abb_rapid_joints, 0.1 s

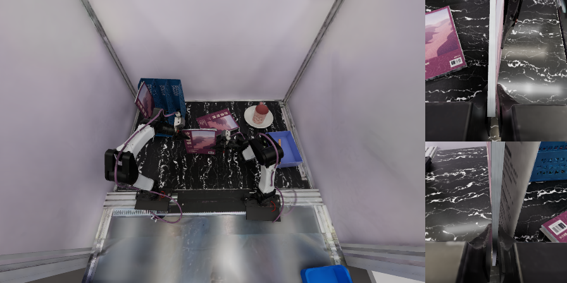R joints 24 113 35 74 -62 -2, 285 -8 96, 6 100 -4, 100 -6 -3, 6. L joints -8 84 62 -40 64 56, 287 127 195, 9 -92 -39, -99 -11 3, 6. Camera -189 -31 975, 50 2 -86, 5 -100 1
T_ROB_R: MoveAbsJ [24.4,113.3,34.6,74.0,-62.0,-2.3], vmax, fine, tool0;
T_ROB_R: g_MoveTo 5.8;
T_ROB_L: MoveAbsJ [-8.4,83.6,62.3,-39.9,63.6,56.3], vmax, fine, tool0;
T_ROB_L: g_MoveTo 5.5;

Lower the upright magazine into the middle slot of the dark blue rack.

T_ROB_R: MoveAbsJ [24.5,113.1,34.5,73.3,-62.0,-2.3], vmax, fine, tool0;
T_ROB_R: g_MoveTo 23.2;
T_ROB_L: MoveAbsJ [-8.3,83.5,62.5,-39.7,64.3,56.1], vmax, fine, tool0;
T_ROB_L: g_MoveTo 0.0;
